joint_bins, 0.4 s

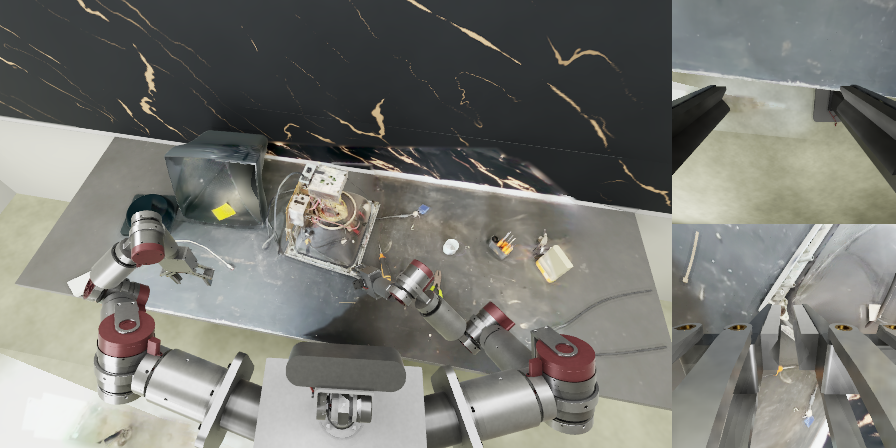R joints 139 -93 -122 -87 14 93 -63, 414 -41 137, 52 28 -81, 72 38 59, 10. L joints 36 47 -64 -114 -81 129 -69, 309 464 241, -2 0 -100, -1 -100 0, 82. Camera -101 10 1308, 52 2 -85, 6 -100 1

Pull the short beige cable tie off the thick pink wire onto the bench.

147 135 110 127 124 118 98 27 128 128 128 128 128 128 128 254
